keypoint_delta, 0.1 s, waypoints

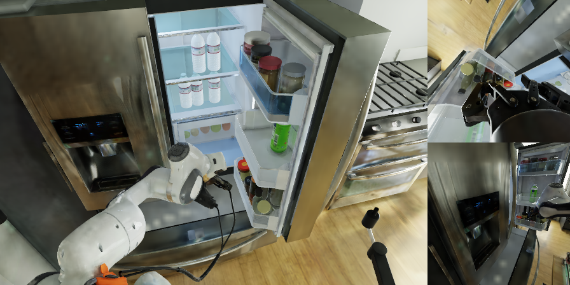R 5 848 679, 36 87 34, -79 9 61, 72. Camera 1322, -2 68 74, 100 2 0

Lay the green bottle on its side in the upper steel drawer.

R490425535533481464552479525
